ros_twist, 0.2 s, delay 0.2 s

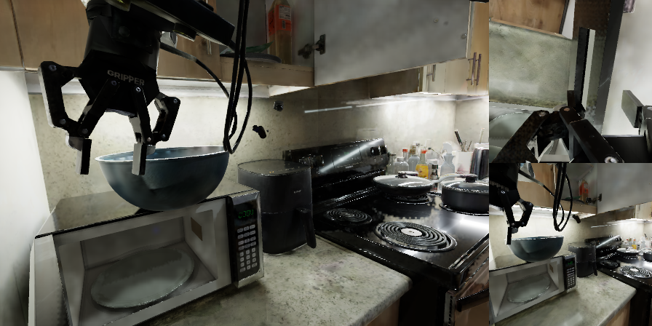R 468 451 419, 0 21 -98, -16 97 20, 53. Camera 163 485 455, 80 -58 -15, -59 -81 -5

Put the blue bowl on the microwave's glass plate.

twist: {linear: {x: 0.043, y: -0.054, z: -0.019}, angular: {x: -0.18, y: -0.27, z: 0.56}}
gripper: {position: 0.052}
